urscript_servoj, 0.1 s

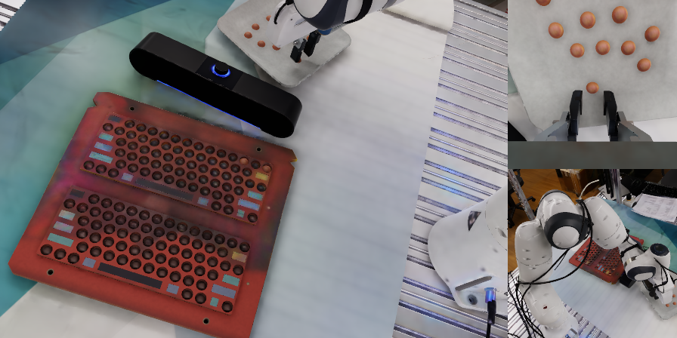R joints -17 18 -16 -142 10 157 36, 384 -271 33, -3 1 -100, -55 -83 1, 24. Camera 385 415 733, 1 -50 -87, -93 -31 18
servoj([-0.2992, 0.3141, -0.2813, -2.4707, 0.1752, 2.7460, 0.6332])
rq_move(181)

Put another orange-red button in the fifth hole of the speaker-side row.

servoj([-0.3261, 0.3354, -0.2521, -2.4683, 0.2194, 2.7897, 0.5927])
rq_move(184)
